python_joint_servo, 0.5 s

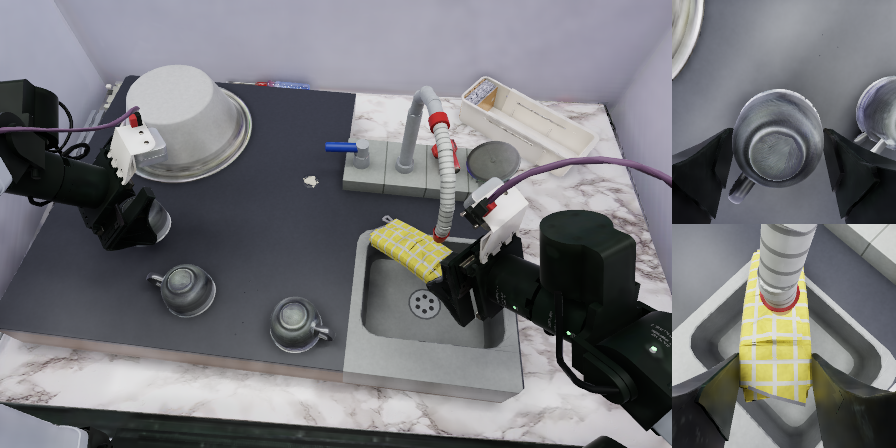R joints 27 51 37 -17 -10 -6, 250 -147 175, 66 54 -53, 63 -78 0, 58. L joints 10 94 77 -55 33 60, 350 304 147, 33 -49 -81, -82 -58 2, 73. Camera 3 1 695, 52 1 -85, 1 -100 0
right.servo_j([0.479, 0.898, 0.651, -0.305, -0.173, -0.111])
right.gripper.move(0.058)
left.servo_j([0.180, 1.647, 1.343, -0.967, 0.579, 1.039])
left.gripper.move(0.073)

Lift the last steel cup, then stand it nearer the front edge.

right.gripper.move(0.016)
left.servo_j([0.221, 1.608, 1.361, -1.037, 0.645, 1.099])
left.gripper.move(0.032)
